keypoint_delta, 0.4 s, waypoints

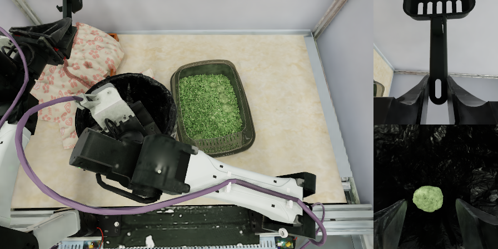R -122 508 169, -32 63 71, 86 -12 50, 65. L -276 418 403, 24 2 97, -5 -100 3, 21. Camera 789, 1 94 35, 100 -1 0

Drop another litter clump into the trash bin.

R500476501481471511493488510 L500500500501521499499479501
